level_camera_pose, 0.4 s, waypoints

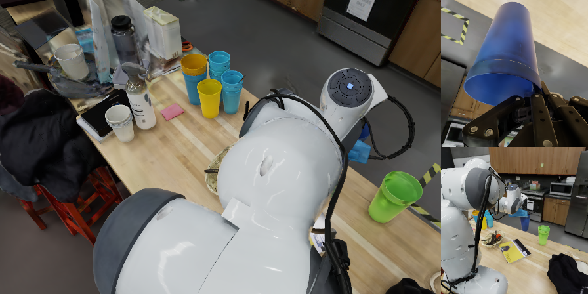R 303 597 563, 29 81 52, -92 8 39, 5. Camera 821, 0 78 63, 100 0 0
R576649391529581552408508539005

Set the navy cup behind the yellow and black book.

R579667386530580552410507543000
